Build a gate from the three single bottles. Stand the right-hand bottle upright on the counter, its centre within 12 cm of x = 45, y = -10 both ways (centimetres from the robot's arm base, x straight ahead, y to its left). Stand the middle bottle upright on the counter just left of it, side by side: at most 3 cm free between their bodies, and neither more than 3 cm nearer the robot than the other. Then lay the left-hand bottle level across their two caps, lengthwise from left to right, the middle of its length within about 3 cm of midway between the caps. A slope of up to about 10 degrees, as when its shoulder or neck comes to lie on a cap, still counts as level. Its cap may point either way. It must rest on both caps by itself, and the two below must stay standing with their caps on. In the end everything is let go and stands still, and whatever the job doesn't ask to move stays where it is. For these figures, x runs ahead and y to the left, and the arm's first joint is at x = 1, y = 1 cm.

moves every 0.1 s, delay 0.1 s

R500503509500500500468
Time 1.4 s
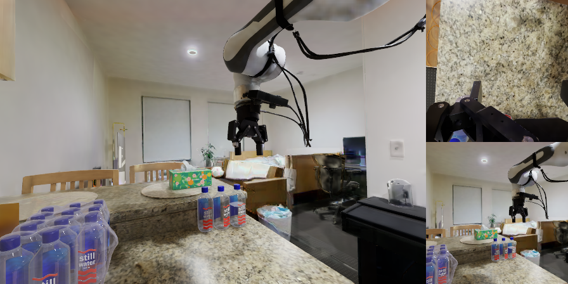C499 R529512384501599489416494446089e585444286

R499506518500500500468
R498513538501502500471
R497518556502504500481
R496524573503507500490
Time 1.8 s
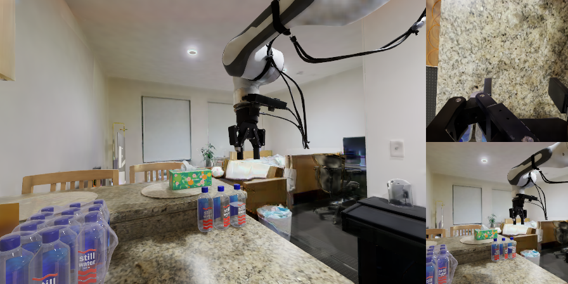C499 R529515388500599490415495447062e583444289

R495527582503510500500
R494528587503513500500
R492527588504514500500
R492526588504515500500
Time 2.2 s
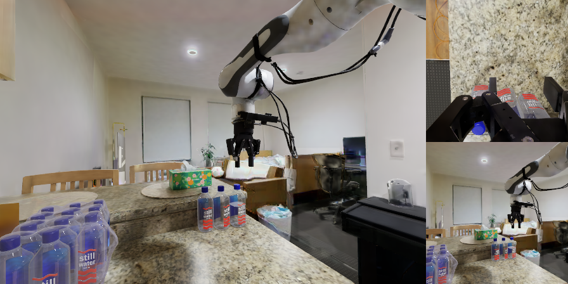C499 R529523409500600494411498455057e574446302

R491525587504516500500
R491522581504514500500
R491520576503512500500
R492516564502508500500
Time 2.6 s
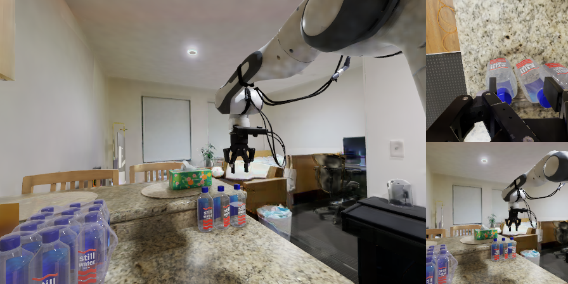C499 R528532432501600498405500467057e564452319

R492512556502506501500
R494507542501504501500
R495503531500503501500
R496499519
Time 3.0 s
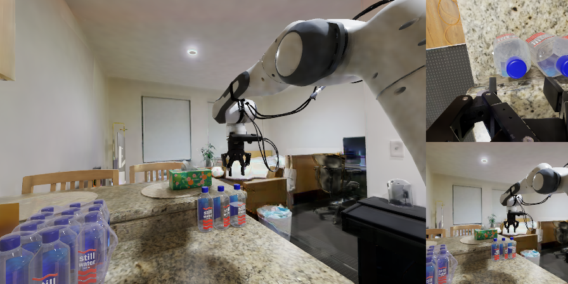C499 R527537446501600500404501472057e558459330

R497496510
R497495505
R498495502
R498495501
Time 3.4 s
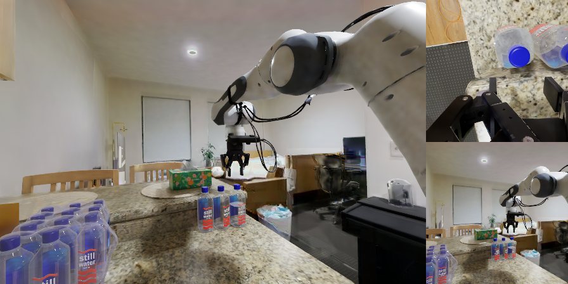C499 R526538450501600501404501473057e557462333

R499496500
R500497501
hold
hold
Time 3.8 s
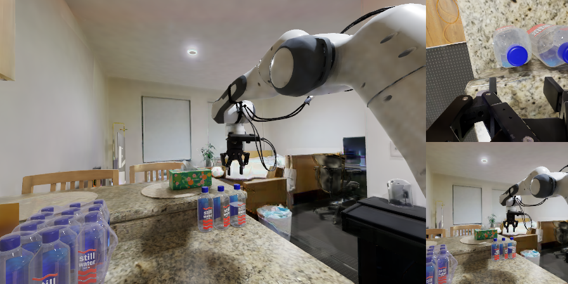C499 R526536450500600500404500473057e557462334

hold
hold
hold
hold
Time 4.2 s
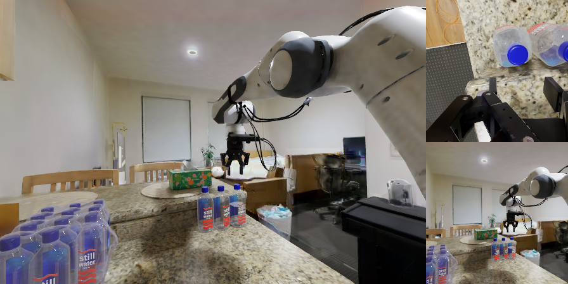C499 R526537450500600499404500474057e557463334

hold
R501504493
R501508487
R502520481
R503531476
R502533479
R502532483
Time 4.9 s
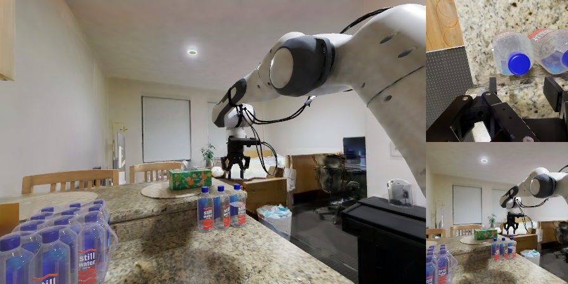C499 R526542448500600498403500474057e557462334

R501523487
R500516489
R500507491503500500500
R499502492503500501500
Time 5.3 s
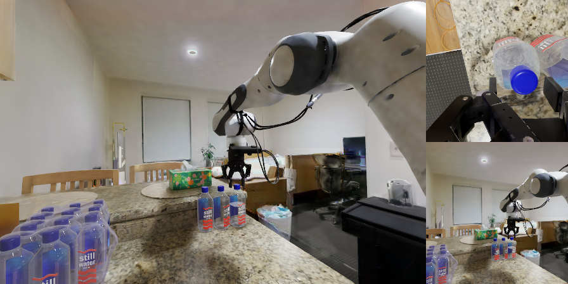C499 R527550446501600497403500474057e557462333

R499499492503499501500
R499499492
R499499492
R499499492
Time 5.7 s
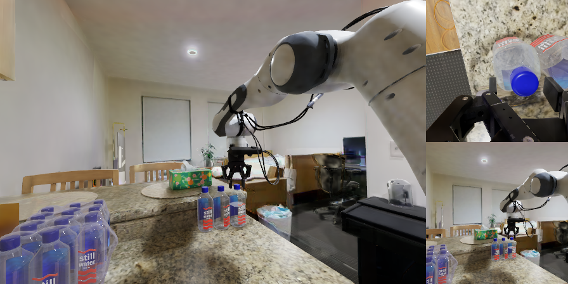C499 R527550446500600498403500474057e557461332

R500501492
R502502492
R503504494500500499460
R503504497500500498460
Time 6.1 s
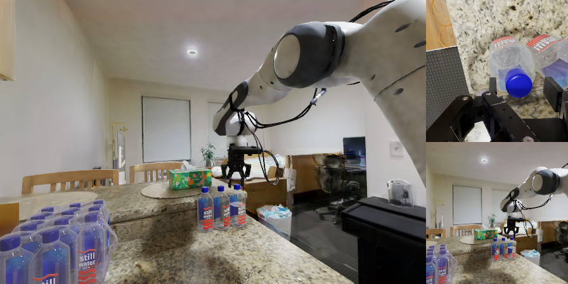C499 R526550444499600500403499474055e558460330

R503503500500500498460
R502501502500500498460
R501500503500500499466
R500500503500500499472
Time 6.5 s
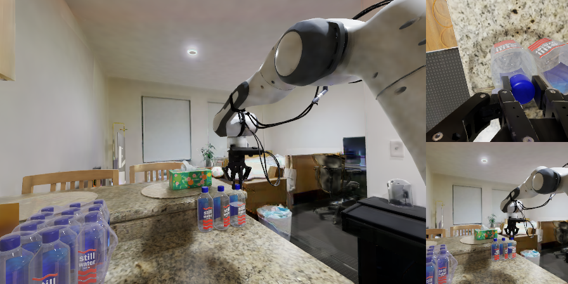C499 R527550443500600500404500474029e558459329

R500500503500500499472
R500500503500500499472
R500500503
R500500503
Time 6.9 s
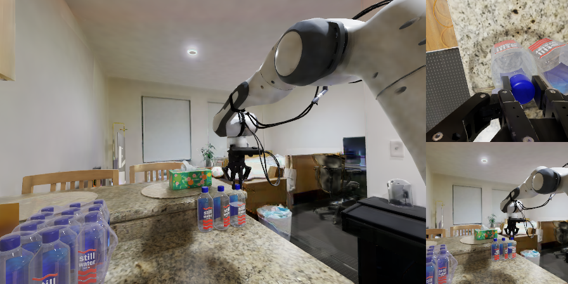C499 R527550443500600500404500473029e558459329

R500500503
R500500503
R501490502
R501480501
R511471484
R521465466499499501490
R523470443499491501490
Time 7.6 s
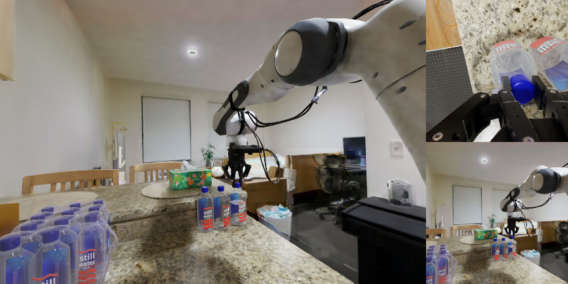C499 R528548444502600501404502473029e559458328

R521477422499483502490
R513486409498475503490
R506492404499470504490
R501498408500473504490
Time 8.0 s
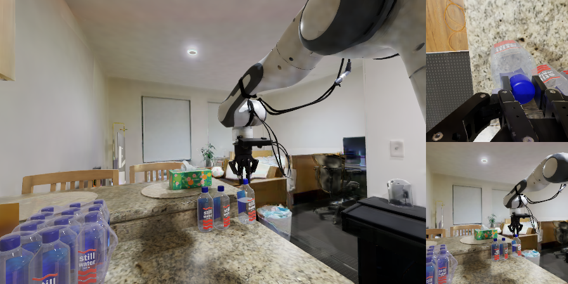C499 R534542428504600499408503461029e566451316

R500501413501477504490
R500509427501484504490
R501515441502490504490
R501516460502493504490
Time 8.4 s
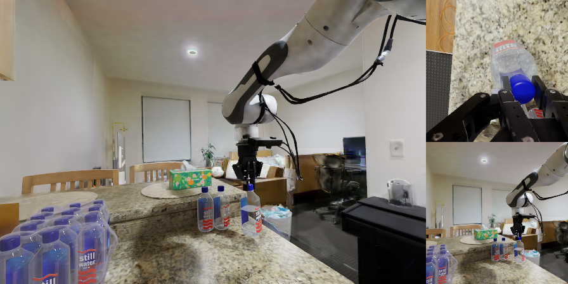C499 R534543407504600498417502444029e575445301

R501515474502495504490
R500508485502497504490
R499502490502497503490
R499498493502497503490
